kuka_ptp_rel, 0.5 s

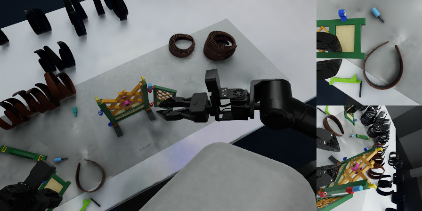R joints 16 -59 -1 -141 -71 36 4, 375 -92 259, 51 74 -43, 70 -65 -29, 26. L joints -61 87 -81 -129 45 65 -29, 290 374 97, 1 -10 -99, -85 -53 4, 14. Camera 165 21 872, 34 -17 -93, -44 -90 0

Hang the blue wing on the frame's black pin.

R: PTP_REL {A1 3.15, A2 2.44, A3 0.55, A4 -1.46, A5 -0.20, A6 -1.26, A7 -2.15}
R: GRIP(26.6)
L: PTP_REL {A1 -0.58, A2 -2.01, A3 1.70, A4 -0.21, A5 7.91, A6 1.99, A7 5.69}
L: GRIP(0.0)
